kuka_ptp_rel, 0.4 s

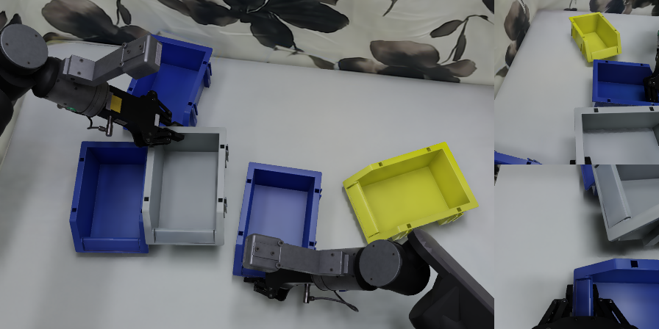R joints 4 26 -38 -110 -13 38 53, 292 54 32, 10 68 -73, 99 -14 1, 22. L joints -76 46 95 -59 -45 -3 -70, 499 180 129, -2 -69 -72, -100 1 2, 11. Camera 147 63 850, 38 0 -93, 1 -100 0

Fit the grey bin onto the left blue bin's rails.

R: GRIP(0.0)
L: PTP_REL {A1 -0.80, A2 -0.19, A3 2.37, A4 1.02, A5 -1.54, A6 -1.47, A7 0.17}
L: GRIP(0.0)
